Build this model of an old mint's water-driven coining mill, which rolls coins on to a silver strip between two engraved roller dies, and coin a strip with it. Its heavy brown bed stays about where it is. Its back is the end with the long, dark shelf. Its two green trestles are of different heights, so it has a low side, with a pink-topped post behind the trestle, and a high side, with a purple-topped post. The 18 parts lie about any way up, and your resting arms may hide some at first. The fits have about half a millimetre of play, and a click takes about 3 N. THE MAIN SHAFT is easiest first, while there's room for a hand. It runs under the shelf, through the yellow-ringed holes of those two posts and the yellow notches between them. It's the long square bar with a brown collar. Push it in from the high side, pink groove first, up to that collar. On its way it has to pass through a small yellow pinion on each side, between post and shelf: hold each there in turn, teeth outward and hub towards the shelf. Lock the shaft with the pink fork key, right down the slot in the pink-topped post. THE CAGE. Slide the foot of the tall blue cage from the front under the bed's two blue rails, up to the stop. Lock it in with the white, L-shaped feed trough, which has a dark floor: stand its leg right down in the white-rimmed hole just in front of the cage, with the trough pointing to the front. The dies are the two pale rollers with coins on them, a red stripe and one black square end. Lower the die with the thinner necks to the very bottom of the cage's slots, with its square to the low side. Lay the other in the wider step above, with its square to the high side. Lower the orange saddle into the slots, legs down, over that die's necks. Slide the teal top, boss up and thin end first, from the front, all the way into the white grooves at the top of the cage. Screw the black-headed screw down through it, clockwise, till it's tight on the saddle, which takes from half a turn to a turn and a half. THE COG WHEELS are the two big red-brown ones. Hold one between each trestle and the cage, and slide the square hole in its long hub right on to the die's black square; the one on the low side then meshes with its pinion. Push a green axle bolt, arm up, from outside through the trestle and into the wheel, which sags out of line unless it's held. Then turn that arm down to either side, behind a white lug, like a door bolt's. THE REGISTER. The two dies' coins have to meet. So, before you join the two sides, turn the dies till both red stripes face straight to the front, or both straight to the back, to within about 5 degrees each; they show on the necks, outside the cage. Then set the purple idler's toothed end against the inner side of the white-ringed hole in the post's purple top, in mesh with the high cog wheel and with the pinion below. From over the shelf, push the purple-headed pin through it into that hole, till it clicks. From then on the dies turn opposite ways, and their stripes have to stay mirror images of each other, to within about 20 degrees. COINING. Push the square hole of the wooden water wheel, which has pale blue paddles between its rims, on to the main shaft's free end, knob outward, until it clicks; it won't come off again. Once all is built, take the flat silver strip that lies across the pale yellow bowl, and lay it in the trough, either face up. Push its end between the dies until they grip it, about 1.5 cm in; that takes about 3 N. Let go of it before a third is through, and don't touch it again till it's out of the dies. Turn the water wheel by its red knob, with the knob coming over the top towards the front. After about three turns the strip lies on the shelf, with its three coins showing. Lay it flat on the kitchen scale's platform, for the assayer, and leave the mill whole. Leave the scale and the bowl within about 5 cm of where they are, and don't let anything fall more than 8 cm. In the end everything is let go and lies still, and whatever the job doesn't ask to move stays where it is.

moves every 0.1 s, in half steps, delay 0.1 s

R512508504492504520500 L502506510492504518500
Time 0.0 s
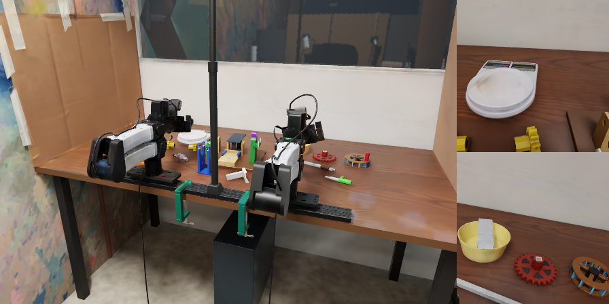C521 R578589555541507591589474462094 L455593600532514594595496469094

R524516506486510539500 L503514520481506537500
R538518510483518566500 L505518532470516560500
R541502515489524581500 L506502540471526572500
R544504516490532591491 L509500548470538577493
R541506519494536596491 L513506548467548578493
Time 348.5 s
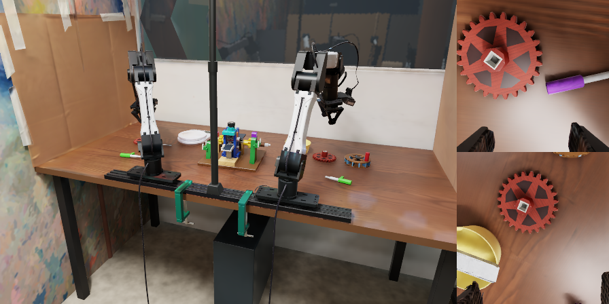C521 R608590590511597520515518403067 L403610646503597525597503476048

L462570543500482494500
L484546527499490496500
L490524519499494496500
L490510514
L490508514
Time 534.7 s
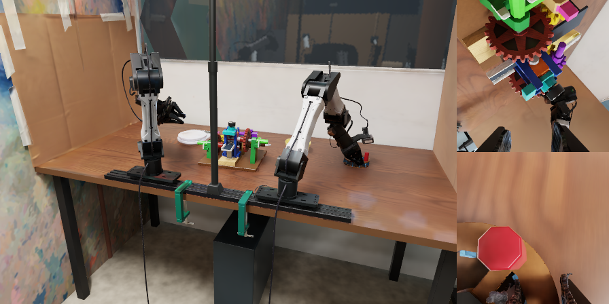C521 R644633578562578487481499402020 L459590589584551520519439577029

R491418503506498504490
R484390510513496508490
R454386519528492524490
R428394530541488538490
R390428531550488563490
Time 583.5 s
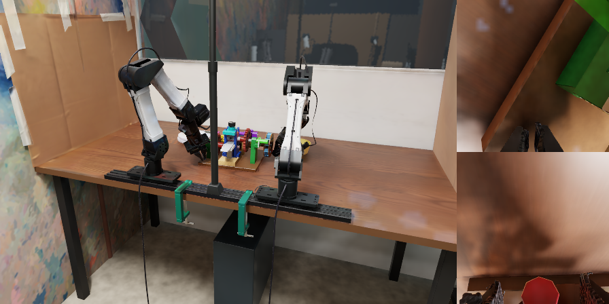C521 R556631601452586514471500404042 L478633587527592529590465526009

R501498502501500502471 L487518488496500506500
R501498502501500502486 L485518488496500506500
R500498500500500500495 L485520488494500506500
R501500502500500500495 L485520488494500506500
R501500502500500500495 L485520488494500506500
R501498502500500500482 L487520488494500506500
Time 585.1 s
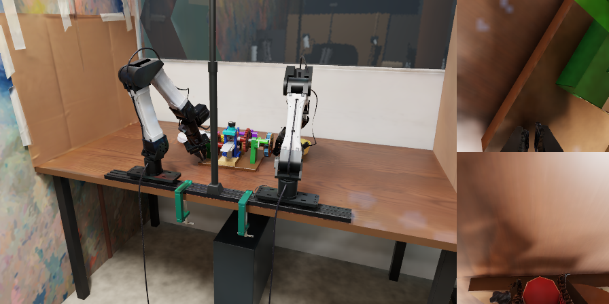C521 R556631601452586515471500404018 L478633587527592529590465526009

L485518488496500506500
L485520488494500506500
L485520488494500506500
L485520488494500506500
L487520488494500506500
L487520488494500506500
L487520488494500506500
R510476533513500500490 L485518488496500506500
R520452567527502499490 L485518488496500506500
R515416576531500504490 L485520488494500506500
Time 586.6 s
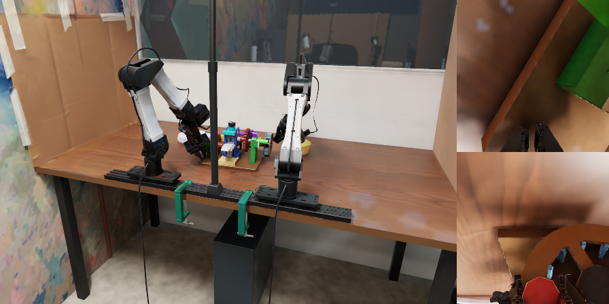C521 R557618606451586514472500404018 L478633587527592529590465526009

R463446452487500517490 L485518488496500506500
R460456430482498515490 L485520488494500506500
R459474415479496512490 L485520488494500506500
R459484417478496510490 L485520488494500506500
R463502409479496506490 L487520488494500506500
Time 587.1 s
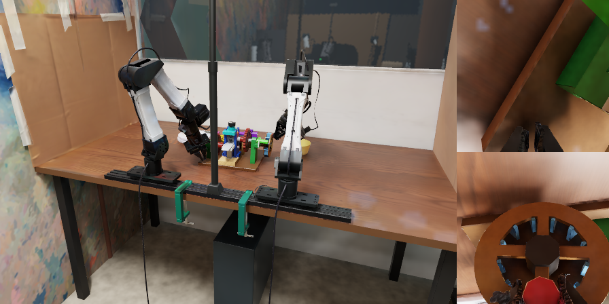C521 R555612596448585505470487405018 L478633587527592529590465526009

R468514405479496501490 L487520488494500506500
R472514410479496501490 L487520488494500506500
R478528404480494497490 L485518488496500506500
R485540399483494493490 L485518488496500506500
R495552415490494489490 L485520488494500506500
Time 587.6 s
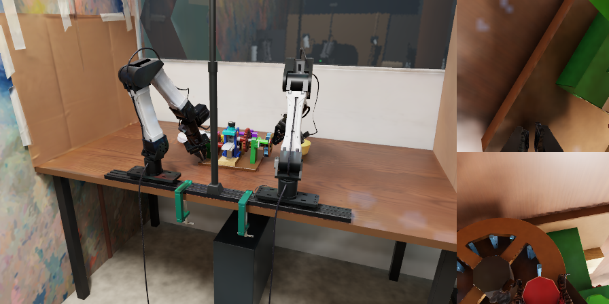C521 R552615588448585503470485406018 L478633587527592529590465526009

R502568423490494484490 L485520488494500506500
R513580448496496482490 L485520488494500506500
R524590472503498478490 L487520488494500506500
R532584501507500478490 L487520488494500506500
R541568530513502478490 L487520488496500506500
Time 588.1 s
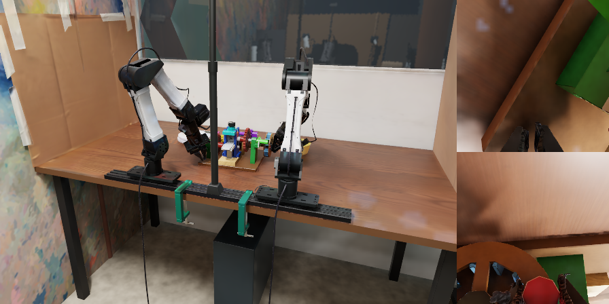C521 R552623586450586512471496404018 L478633587527592529590465526009

R541554543516504479490 L487518488496500506500
R543536565523504481490 L485520488494500506500
R544512582530504483490 L485520488494500506500
R543494584529504487490 L485520488494500506500
R537474584526504495490 L485520488494500506500
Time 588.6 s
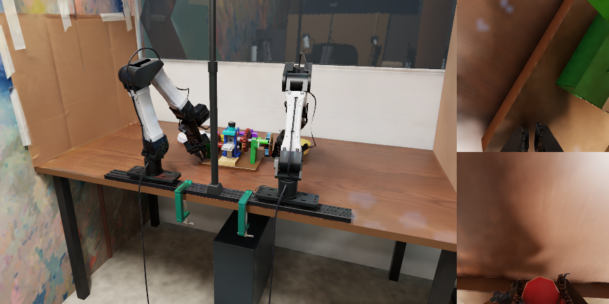C521 R555632597456587522472510405018 L478633587527592529590465526009

R529464587522502501490 L487520488494500506500
R523472564516502503490 L487520488494500506500
R519470557512502504490 L487518488496500506500
R516452573517500505490 L485518488496500506500
R513428578519500506490 L485520488494500506500
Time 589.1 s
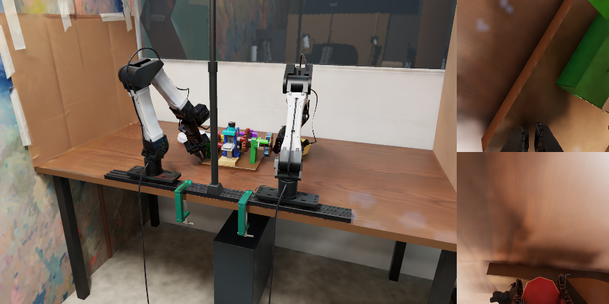C521 R557630604454585523472511405018 L478633587527592529590465526009

R508404582524500508490 L485520488494500506500
R498390558517500511490 L485520488494500506500
R485382535512498515490 L485520488494500506500
R475382507506498517490 L487520488494500506500
R463386479500496519490 L487520488494500506500
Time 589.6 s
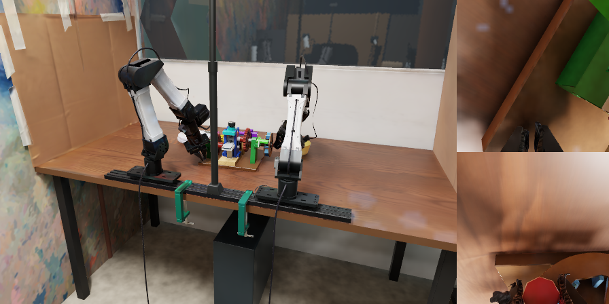C521 R558624607452587515470500405018 L478633587527592529590465526009

R462406471499496520490 L487518488496500506500
R461416444492496518490 L485518488496500506500
R454426414483494519490 L485520488494500506500
R451434407481494518490 L485520488494500506500
R449460395478492514490 L485520488494500506500
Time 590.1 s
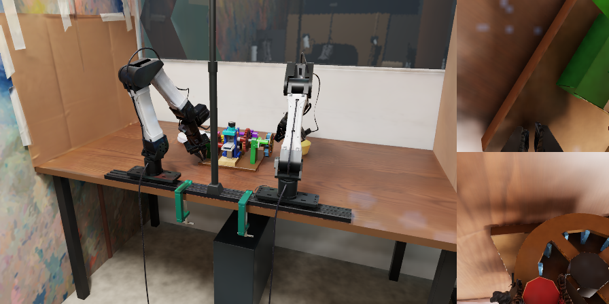C521 R558615603450586510468493406018 L478633587527592529590465526009

R449482382474492511490 L485520488494500506500
R452494385472490510490 L487520488494500506500
R459520387472490504490 L487520488494500506500
R475534407484490497490 L487518488496500506500
R489536429500492489490 L485518488496500506500
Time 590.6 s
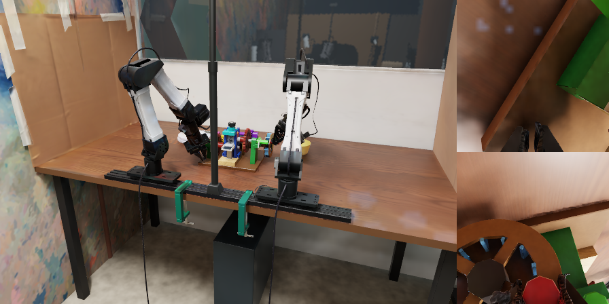C521 R552616586447585497469477408018 L478633587527592529590465526009

R497536437503492486490 L485520488494500506500
R505546454507494485490 L485520488494500506500
R514560469508496482490 L485520488494500506500
R523562492512496481490 L485520488494500506500
R529562509514498480490 L487520488494500506500
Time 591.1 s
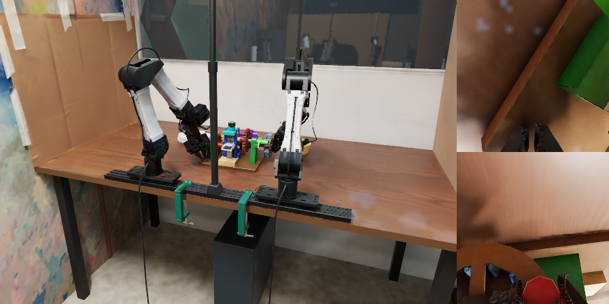C521 R552622585450586508469491405018 L478633587527592529590465526009

R533558522516498479490 L487520488494500506500
R531546533515498482490 L487518488496500506500
R526528537514498486490 L485518488496500506500
R523518541515498488490 L485520488494500506500
R522510543516498490490 L485520488494500506500
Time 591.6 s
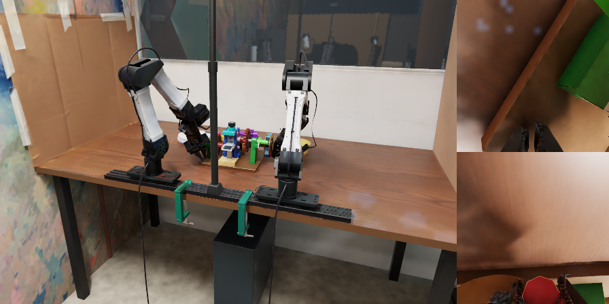C521 R553630588452587514469498405018 L478633587527592529590465526009

R519504542516498492490 L485520488494500506500
R513502531511498494490 L485520488494500506500
R505498519506498498490 L487520488494500506500
R500498513503496501490 L487520488494500506500
R497500510501496502490 L487518488496500506500
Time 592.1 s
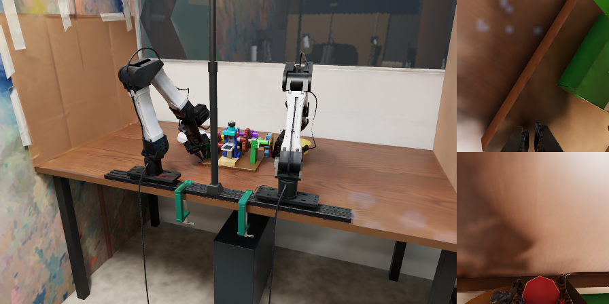C521 R554631591452587515469499405018 L478633587527592529590465526009

R497500510 L485518488496500506500
R497500510 L485520488494500506500
R497500510 L485520488494500506500
R499500509 L485520488494500506500
R497500510 L485520488494500506500
R497500510 L485520488494500506500
R499500509 L487520488494500506500
R499500509 L487520488494500506500
R498500507 L487518488496500506500
R498500507 L485518488496500506500
R498500507 L485520488494500506500
R498500507 L485520488494500506500
R498500507 L485520488494500506500
R498500507 L485520488494500506500
R498500507 L487520488494500506500
R498498507 L487520488494500506500
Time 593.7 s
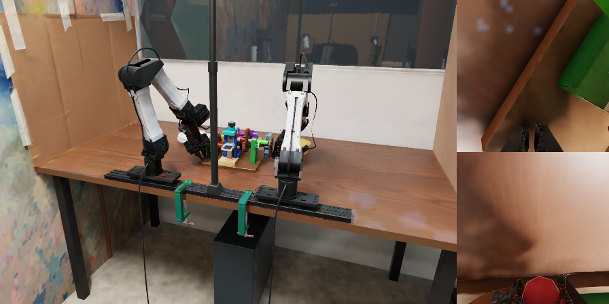C521 R554632591452587513470498405018 L478633587527592529590465526009

R498500507 L487518488496500506500
R516496539514502497490 L485518488496500506500
R535494568525506493490 L485520488494500506500
R543470608538506493490 L485520488494500506500
R546442634544504493490 L485520488494500506500
R534422617535502498490 L485520488494500506500
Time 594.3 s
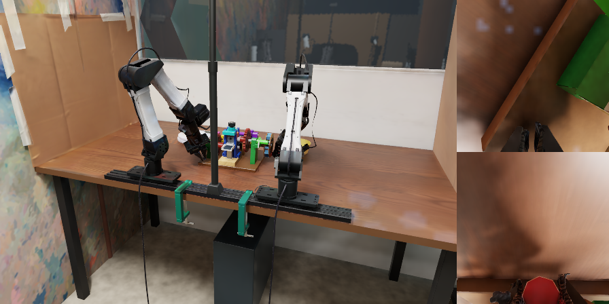C521 R556632599453586520470506405018 L478633587528592529590465526009

R525408599527504505490 L487520488494500506500
R508420550507504508490 L484520486494500506500
R496428525498504511490 L484520486494500506500
R488420502492504513490 L487516488496500506500
R479418478486504516490 L487518488496500506500
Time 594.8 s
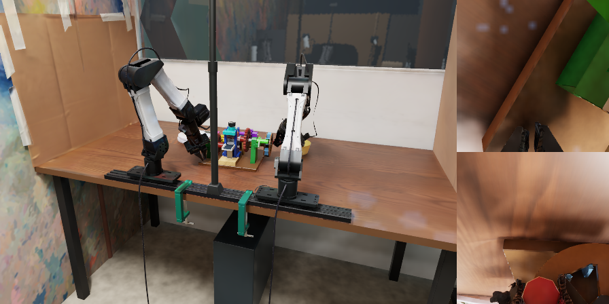C521 R558622608452585521472507404018 L478633588528592529590465526008

R473432448478504516490 L485518488496500506500
R468442422474506516490 L485518488496500506500
R463456398469504513490 L485518488496500506500
R459470374464502511490 L485518488496500506500
R462500371464502507490 L485518488496500506500
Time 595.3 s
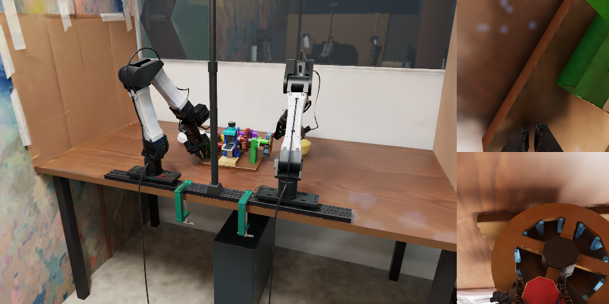C521 R556612599449585511471494405018 L478633588528592529590465526008

R468520377469502503490 L485518488496500506500
R482530396479502495490 L485518488496500506500
R491526412488502491490 L485518488496500506500
R499528426496502489490 L485518488496500506500
R505544432495504487490 L485518488496500506500
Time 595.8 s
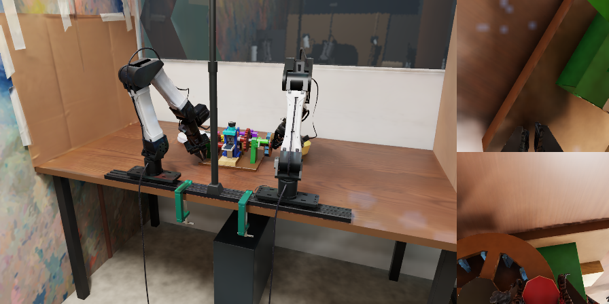C521 R552619587449586506471489405018 L478633588528592529590465526008

R515556452496504484490 L485518488496500506500
R522558473502506482490 L485518488494500506500
R532550506508508482490 L485518488494500506500
R539542531515510484490 L487518488496500506500
R540526558519508489490 L487516488496500506500
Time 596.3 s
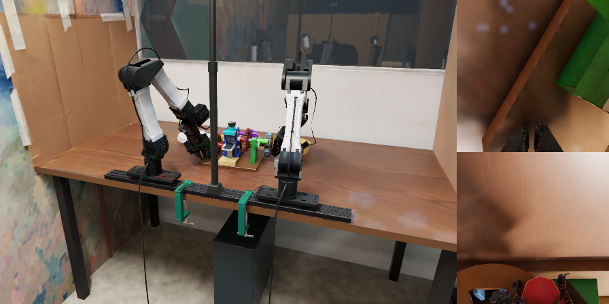C521 R553628589454587517472503404018 L478633588528592529590465526008

R544506580525510493490 L485516488496500506500
R541478583523508498490 L485518488496500506500
R537462584520508503490 L485518488496500506500
R518470543500506511490 L485518488496500506500
R503490508479504512490 L485518488496500506500
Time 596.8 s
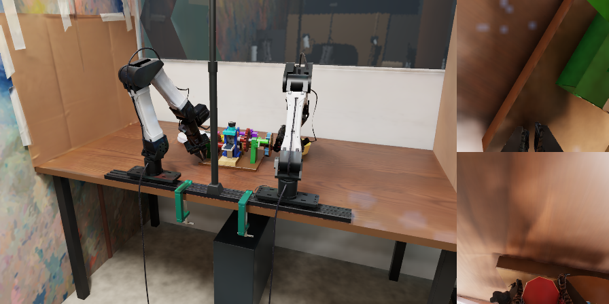C521 R557628606456584531472520406018 L478633588528592529590465526008

R500508483469504509490 L485518488496500506500
R499514468469504507490 L485518488494500506500
R502512471476506504490 L485518488496500506500
R503506480485506501490 L487518488496500506500
R506498487492506501490 L487516488496500506500
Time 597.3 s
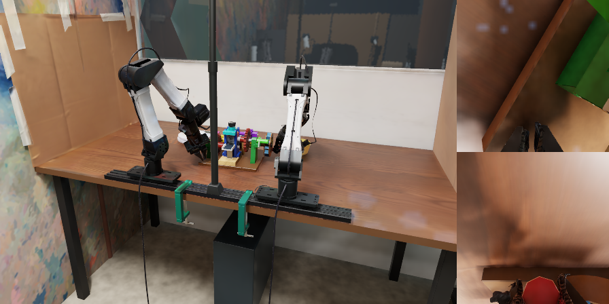C521 R557630604452586517471503404018 L478633588528592529590465526008

R507496489494506500490 L485518488496500506500
R506496487494506500490 L485518488496500506500
R506496487494506500490 L485518488496500506500
R504496488494504500490 L485518488496500506500
R503496490 L485518488496500506500
R502496493 L485518488496500506500
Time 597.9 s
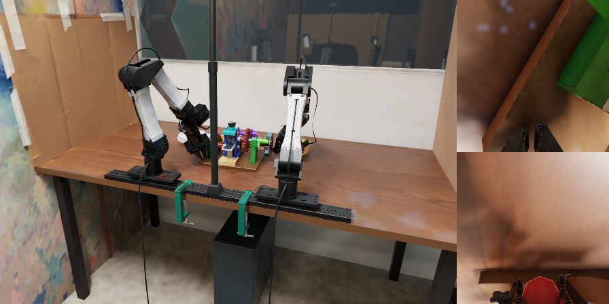C521 R557630603452586516471501404018 L478633588528592529590465526008

R502496495 L485518488496500506500
R501496496 L485518488494500506500
R501494496 L485518488494500506500
R501496496 L487518488496500506500
R501496497 L487516488496500506500
R501496497 L487516488496500506500
R501496497 L485516488496500506500
R501496497 L485518488496500506500
R501496497 L485518488496500506500
R501496497 L485518488496500506500
R501496497 L485518488496500506500
R502496499 L485518488494500506500
R502496499502500499523 L496502495499500503500
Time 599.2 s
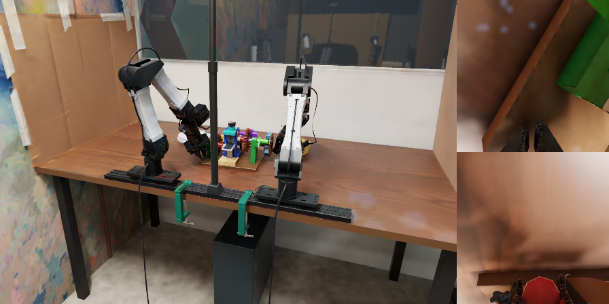C521 R557630603452586515469500405018 L478633588528592529590465526008

R502496499502500499523 L506484506503500497500
R520468501504502501518 L502464506
R530444502506502500500 L501438508
R539428501508502497500 L512406517507500495500
R542418510511502496500 L528376537515502488500
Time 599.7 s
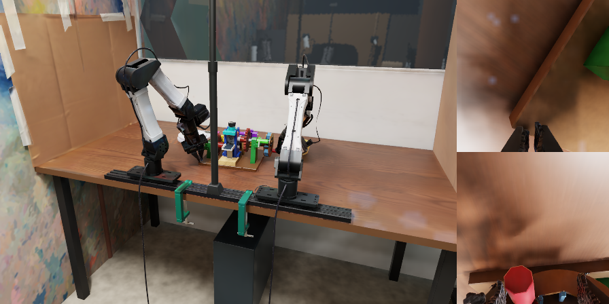C521 R560626598451587512468495405039 L474631583522595523592472528008

R542410491515500488500 L544350550519506487500
R548406474518498481500 L547340549518510491500
R542422464518492474500 L551350552519512493510
R531450455513488472500 L548368551519514495510
R520480448507484472500 L542388545515514499505
